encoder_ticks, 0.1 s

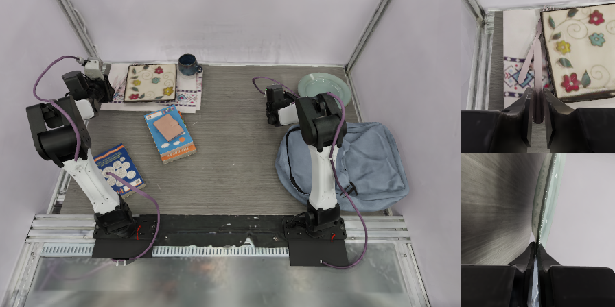R joints 15 127 68 23 60 -61, 481 -343 54, 62 -73 -30, 24 -19 95, 5. L joints 22 113 65 23 23 10, 514 442 89, 92 -5 -40, -6 -100 0, 12. Camera -184 -14 863, 47 -2 -88, 0 -100 2
2223,3498,2823,2310,2729,1353,5,2296,3330,2789,2305,2304,2167,12

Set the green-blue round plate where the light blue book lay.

2294,3416,2743,2312,2751,1373,0,2296,3330,2789,2305,2304,2167,0
